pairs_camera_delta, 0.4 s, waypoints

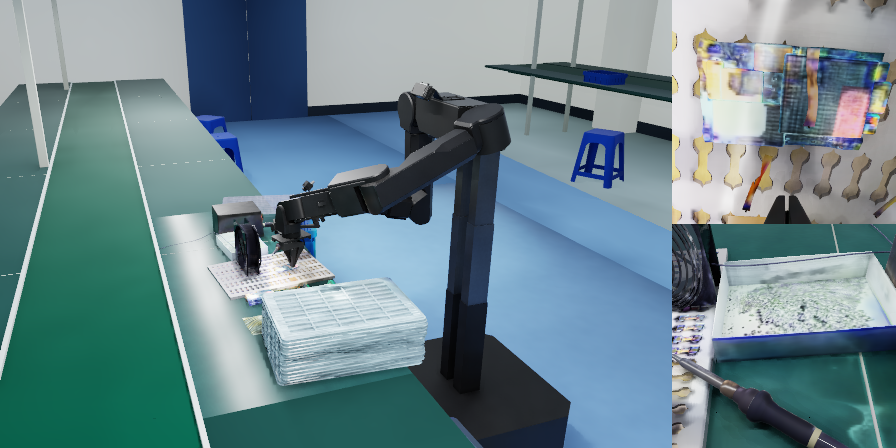R -141 -11 2096, -87 45 -21, -37 -29 88, 100. L -131 118 1879, 2 94 35, 81 -21 54, 1. Camera 795, 0 -94 -34

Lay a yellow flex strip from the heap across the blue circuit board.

R: grip=-1 | L: position x=-14 y=-15 z=+11 rotation rx=-0.3 ry=+5.1 rz=+3.3 grip=-1
